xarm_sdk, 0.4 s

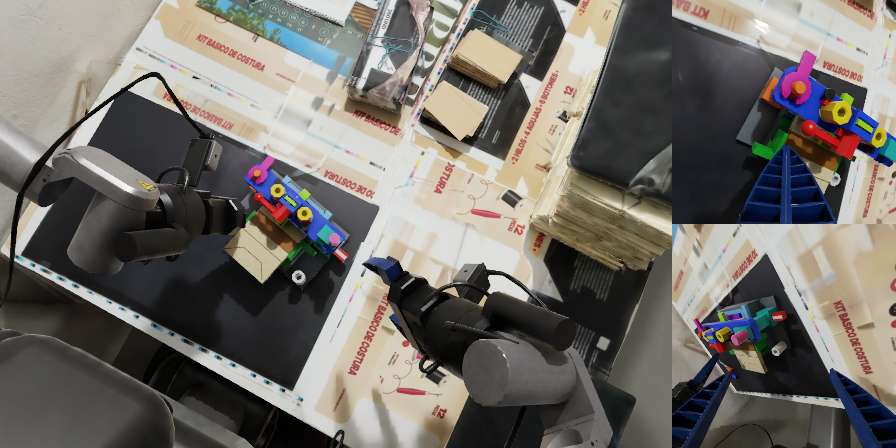R 318 -199 177, 14 55 -82, -46 -70 -55, 102. L 346 73 117, 41 -21 -89, 26 -91 34, 0. Camera 229 -168 971, 19 10 -98, 44 -90 0
right.set_servo_cartesian([318.4, -199.5, 177.1, -146.1, 9.0, -27.3])
right.set_gripper_position(845)
left.set_servo_cartesian([346.1, 73.5, 117.5, 159.3, -18.2, 22.6])
left.set_gripper_position(0)

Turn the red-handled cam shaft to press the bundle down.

right.set_servo_cartesian([318.3, -199.5, 177.0, -146.2, 9.0, -27.2])
right.set_gripper_position(850)
left.set_servo_cartesian([344.2, 59.2, 121.4, 164.2, -30.0, 8.4])
